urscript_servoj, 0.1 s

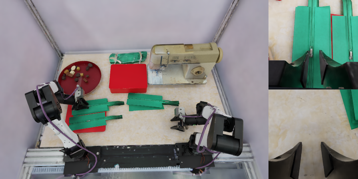R joints -16 72 21 -53 -62 -107, 138 -208 35, 13 88 -46, 99 -15 -1, 41. L joints 23 110 65 -73 53 119, 278 299 48, 7 -84 -53, -99 -12 6, 22. Camera -168 6 954, 51 0 -86, -4 -100 -2
servoj([-0.2854, 1.2602, 0.3636, -0.9164, -1.0734, -1.8619]) # right
rq_move(137) # right
servoj([0.4040, 1.9202, 1.1428, -1.2656, 0.9291, 2.0807]) # left
rq_move(193) # left

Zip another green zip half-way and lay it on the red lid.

rq_move(134) # right
servoj([0.4059, 1.9059, 1.1576, -1.3180, 0.9360, 2.0840]) # left
rq_move(192) # left
